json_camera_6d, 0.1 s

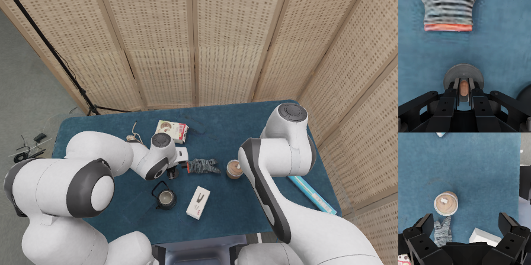R 231 110 832, 1 49 87, 1 87 -49, 85. L -131 192 1098, 2 51 86, 17 85 -50, 10. Camera 1085, 0 -49 -87
{"right": {"position": [0.231, 0.110, 0.832], "rotation": [1.000, -0.014, -0.004, 0.010, 0.871, -0.490], "gripper": 0.085}, "left": {"position": [-0.131, 0.192, 1.098], "rotation": [0.985, -0.158, 0.072, 0.173, 0.848, -0.501], "gripper": 0.010}}

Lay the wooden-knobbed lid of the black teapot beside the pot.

{"right": {"position": [0.231, 0.110, 0.832], "rotation": [1.000, -0.014, -0.004, 0.010, 0.871, -0.490], "gripper": 0.085}, "left": {"position": [-0.129, 0.186, 1.103], "rotation": [0.984, -0.156, 0.080, 0.176, 0.859, -0.480], "gripper": 0.000}}
